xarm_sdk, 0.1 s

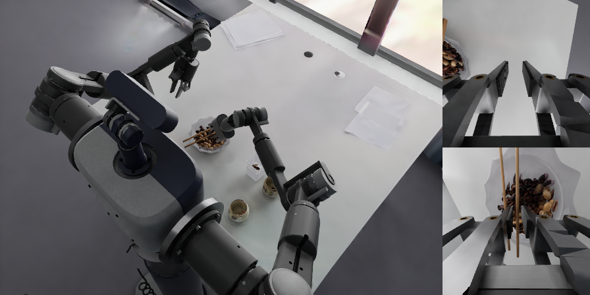R 442 235 70, 13 52 -85, -21 -82 -53, 14. L 439 445 163, -27 24 -93, -6 96 26, 25. Camera -158 -403 1240, 41 40 -82, 70 -71 0
right.set_servo_cartesian([441.6, 234.6, 70.5, -148.0, 0.2, -14.2])
right.set_gripper_position(162)
left.set_servo_cartesian([439.2, 445.2, 163.3, 164.2, -14.0, -172.4])
left.set_gripper_position(280)

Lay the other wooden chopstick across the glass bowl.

right.set_gripper_position(175)
left.set_servo_cartesian([439.1, 445.2, 163.4, 164.2, -14.0, -172.4])
left.set_gripper_position(278)
